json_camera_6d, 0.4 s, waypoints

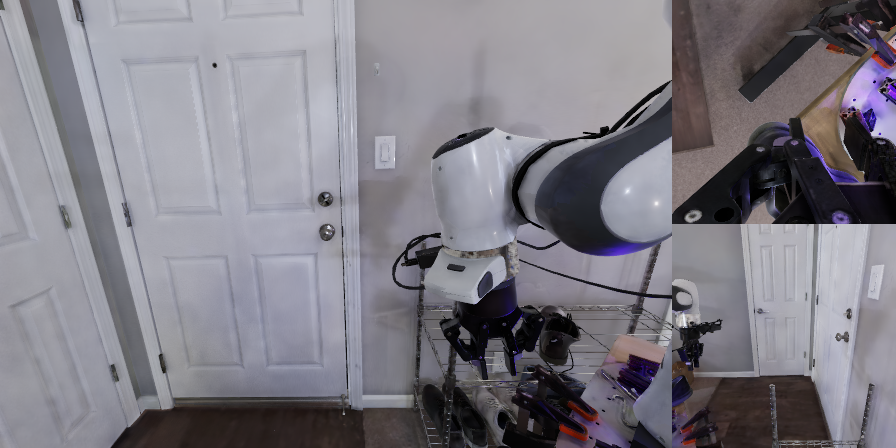R 243 219 408, 26 93 25, 96 -23 -16, 35. Camera 499, -4 -97 -26
{"arm": {"position": [0.243, 0.219, 0.408], "rotation": [0.098, -0.278, 0.955, 0.960, -0.226, -0.165], "gripper": 0.035}}

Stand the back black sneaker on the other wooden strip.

{"arm": {"position": [0.329, 0.185, 0.515], "rotation": [0.747, -0.200, 0.635, 0.640, -0.042, -0.767], "gripper": 0.037}}
